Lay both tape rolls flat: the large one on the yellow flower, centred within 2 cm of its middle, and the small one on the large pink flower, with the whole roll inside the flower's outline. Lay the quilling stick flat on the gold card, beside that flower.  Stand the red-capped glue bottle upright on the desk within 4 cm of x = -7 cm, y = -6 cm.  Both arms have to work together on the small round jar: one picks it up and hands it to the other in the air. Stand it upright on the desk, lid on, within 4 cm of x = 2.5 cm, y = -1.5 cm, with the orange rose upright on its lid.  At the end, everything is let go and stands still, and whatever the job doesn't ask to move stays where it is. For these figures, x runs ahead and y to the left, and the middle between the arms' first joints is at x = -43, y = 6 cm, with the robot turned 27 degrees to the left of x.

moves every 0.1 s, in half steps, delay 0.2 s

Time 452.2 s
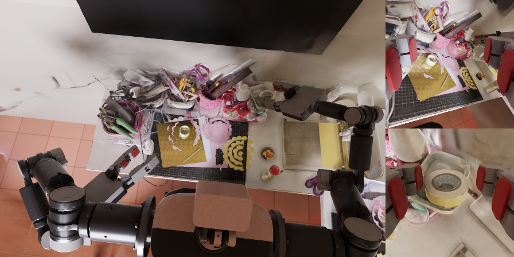C571 R591785392456571555577498564090e645744287 L463766319564524573571445456106e373735298

R501502498
R503504499
R503506499
R501504498
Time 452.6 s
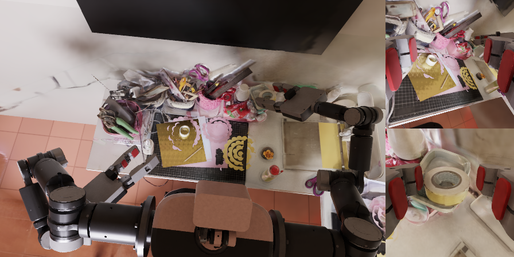C571 R592786392456571555577499564090e645745287 L463766319564524573571445456106e373735298

R501504498
R501504498
hold
hold
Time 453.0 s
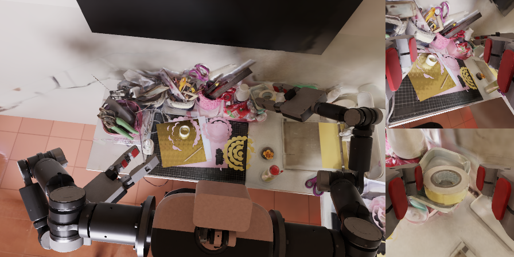C571 R592786392456571555577499564090e645745287 L463766319564524573571445456106e373735298

hold
hold
R500500500501500498496
hold
R498500499
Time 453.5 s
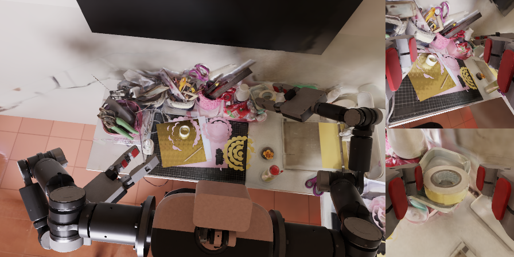C571 R592786392456571555577498564081e645745286 L463766319564524573571445456106e373735298

R497500498
R497500498500500500495
R497500498500500500495
R498500499500500500496
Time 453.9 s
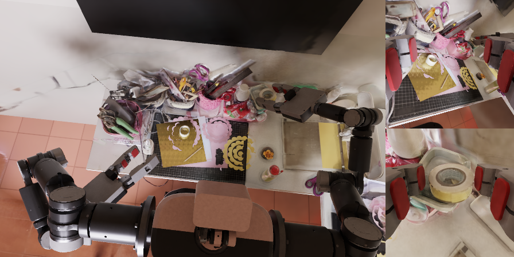C571 R592786392456571555577498564078e645745286 L463766319564524573571445456106e373735298

R498500499
hold
R498500499500500500495
R498500499500500500494
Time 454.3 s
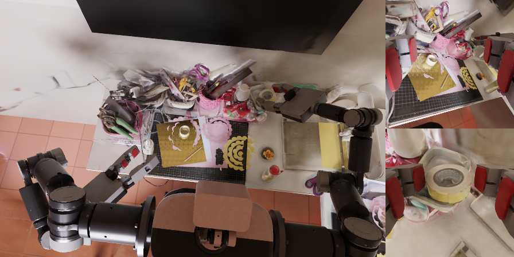C571 R592786391456571555577498564071e645745286 L463766319564524573571445456106e373735298

hold
R500498500500500500505
hold
hold
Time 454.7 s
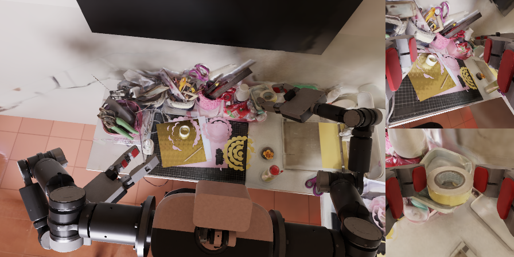C571 R592786391456571555577498564064e645746286 L463766319564524573571445456106e373735298

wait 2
R500498500
R500496500
R499494502
R499494502
R499494502
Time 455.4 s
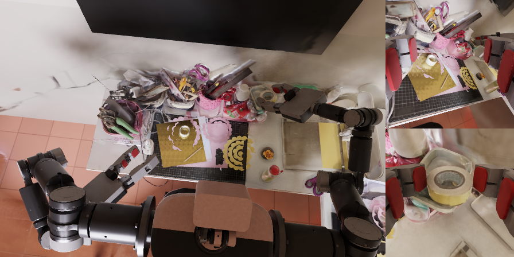C571 R591786391456571555577498564064e645745286 L463766319564524573571445456106e373735298

R499494502
R499494502
R500496500
hold
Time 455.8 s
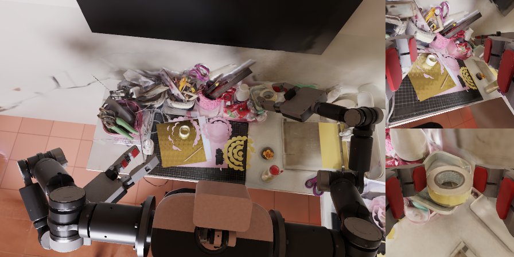C571 R591784392456571555577498564064e645744287 L463766319564524573571445456106e373735298

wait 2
R497488501
R497476501
R499482502
R499482502
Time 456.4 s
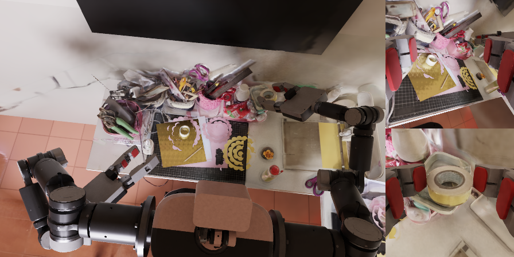C571 R591782391456571555577498564064e645743288 L463766319564524573571445456106e373735298

R499474502
R499482502
R500482500
R498476499502498501500
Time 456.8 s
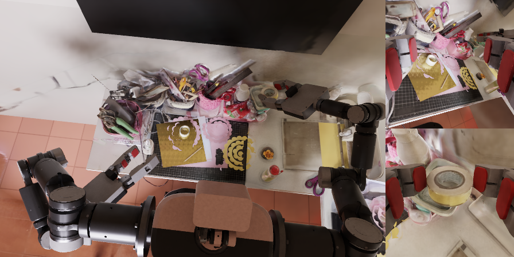C571 R591778392456571555577497564064e646741289 L463766319564524573571445456106e373735298

R498472499502496504500
R498472496502496504500
R501484498
R500496500
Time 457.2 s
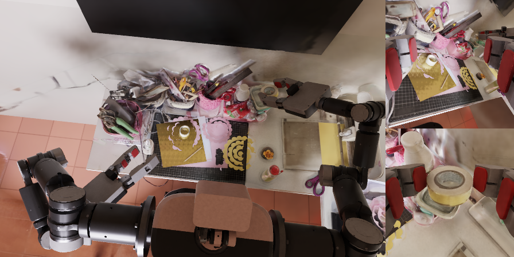C571 R590773391454570555576499566064e646739290 L463766319564524573571445456106e373735298

hold
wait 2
R496494491502496501500
R490488482502492504500
R492492486501494503500
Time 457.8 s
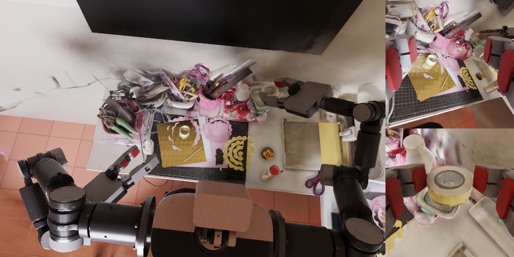C571 R590772390452569555575499567064e647739290 L463766319564524573571445456106e373735298

R494492484501494503500
R491488480502492504500
R490488479504492505500
R492490483502494504500
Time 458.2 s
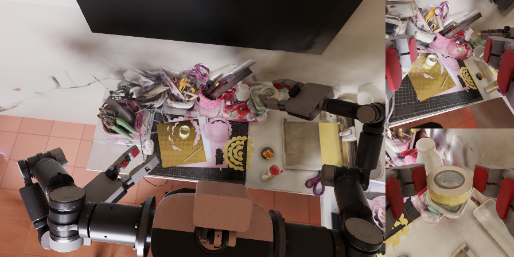C571 R588770386448567552571500571064e647740289 L463766319564524573571445456106e373735298

R493492481501494503500
R490490479502494504500
R488490478504492505500
R489490476504492505500
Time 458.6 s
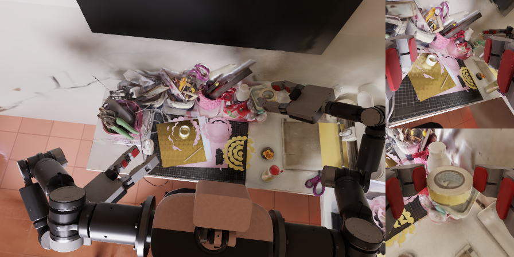C571 R585767382443565551567501574064e648741287 L463766319564524573571445456106e373735298

R492492483502494504500
R492496483501494503500
R490494479502492504500
R487494475502490504500
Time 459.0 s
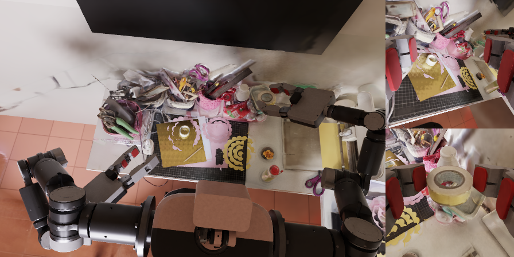C571 R583766378439562549563501577064e649743285 L463766319564524573571445456106e373735298

R487496475501490506500
R490494479502492504500
R490496479501492503500
R487500475501488503500
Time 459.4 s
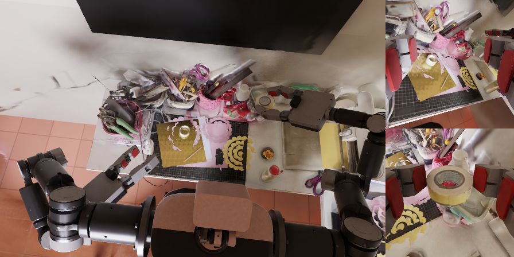C571 R581764373433559546558502582064e649745284 L463766319564524573571445456106e373735298

R487498475501488503500
R489498476501488503500
R492500486502492501500
R492502486500492500500
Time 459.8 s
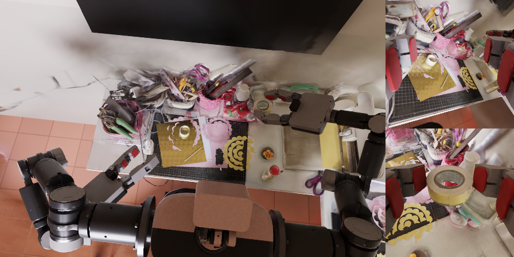C571 R578764368428557540550502587064e649745284 L463766319564524573571445456106e373735298

R488502478502490501500
R487502475501488503500
R487504475501488503500
R492502486500492500500
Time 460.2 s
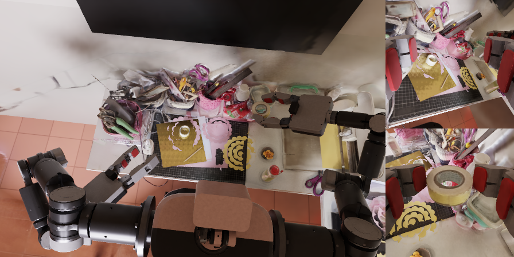C571 R576764363425556535543502590064e650745284 L463766319564524573571445456106e373735298

R491504485500492500500
R488504478501490503500
R488506478501488503500
R488508478501488503500
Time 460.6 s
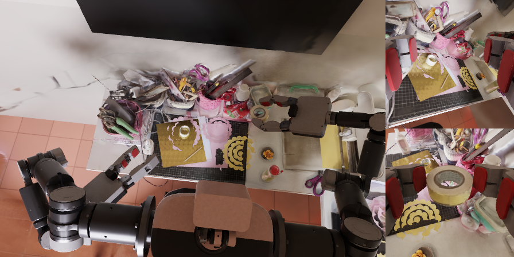C571 R574765360422556530537502593064e650745284 L463766319564524573571445456106e373735298

R492504486501492503500
R492506486502492501500
R488510481502490501500
R488512478499488502500
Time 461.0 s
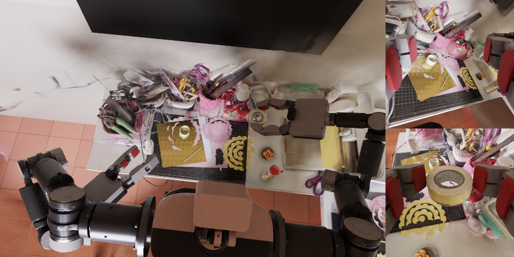C571 R572766356420554525530501595064e649745284 L463766319564524573571445456106e373735298

R488512478499488502500
R491508485502492501500
R492512486500494500500
R493516481500492500500
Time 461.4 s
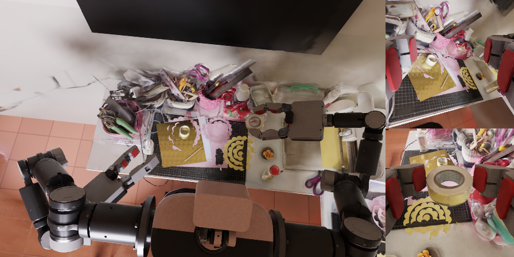C571 R570769352418553519523502597064e649745284 L463766319564524573571445456106e373735298

R491518480499492502500
R490516482499492502500
R491514485500492500500
R493510489
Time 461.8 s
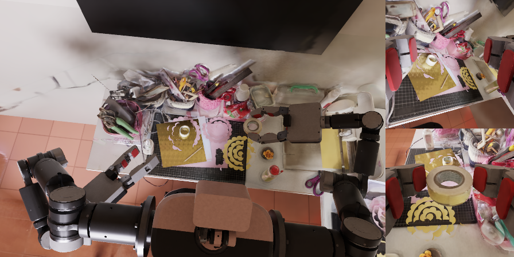C571 R568772348416553514517502598064e648746283 L463766319564524573571445456106e373735298

R495510490500496500500
R495514490500494500500
R496512491499494502500
R495510492
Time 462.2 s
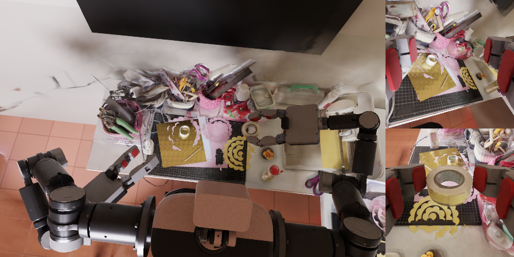C571 R567775346416553510513502599064e648747283 L463766319564524573571445456106e373735298

R495510492502496501500
R495510492
R497508493500496500500
R497506493
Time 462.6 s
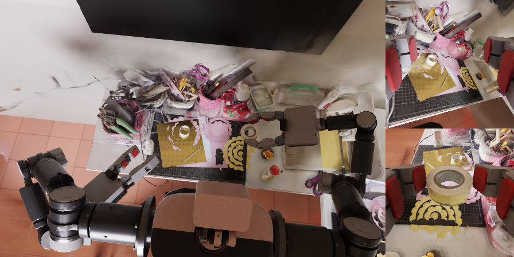C571 R566777344415552508510502599064e647747283 L463766319564524573571445456106e373735298

R498504496
R498504496
R498506496500498500500
R498506496
